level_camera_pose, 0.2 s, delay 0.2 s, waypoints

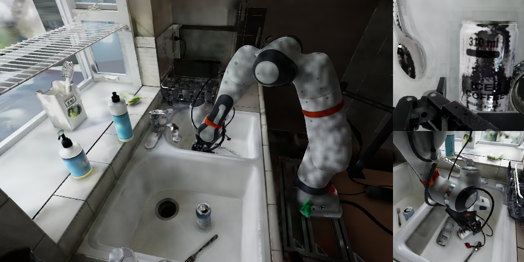R 49 844 840, 13 99 10, -68 16 -72, 88. Camera 666, 0 64 77, 100 0 0
R512711460513599510432516428088

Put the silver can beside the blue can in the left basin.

R512711461511599511431516430057
